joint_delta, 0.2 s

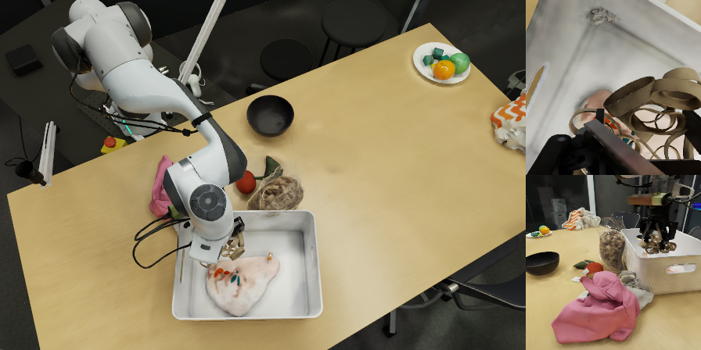R joints -16 22 2 -91 -2 112 4, 636 -162 152, -7 2 -100, 31 95 -1, 73. Camera 900 -280 1104, -30 33 -90, 74 68 0

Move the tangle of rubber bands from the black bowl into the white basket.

R502531497456501584522461
